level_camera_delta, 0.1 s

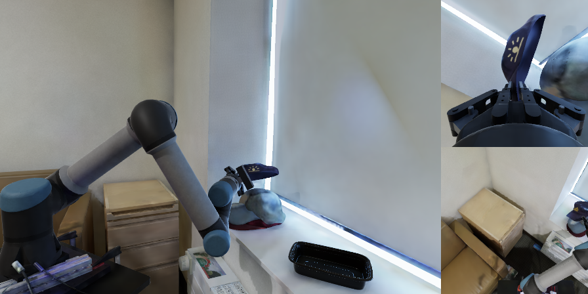R 80 272 1086, 27 4 96, 49 85 -18, 13. Camera 506, 0 13 99, 100 -2 0

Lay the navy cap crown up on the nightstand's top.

R484500497499502500487
